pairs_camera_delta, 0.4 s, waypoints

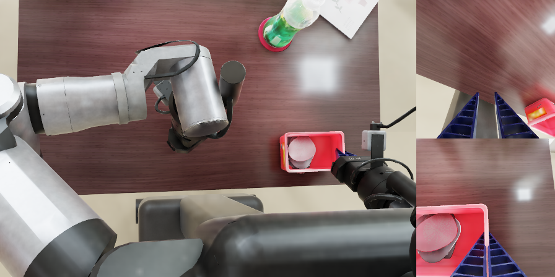R 319 30 893, -17 -47 87, 98 -2 19, 5. L -21 3 795, -4 23 97, 78 -61 17, 28. Camera 865, 18 -6 -98

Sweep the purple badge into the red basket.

R: position x=-1 y=+0 z=+2 rotation rx=+0.0 ry=-0.1 rz=+0.1 grip=-5 | L: position x=-9 y=-4 z=-2 rotation rx=+0.5 ry=-0.7 rz=+0.8 grip=-1
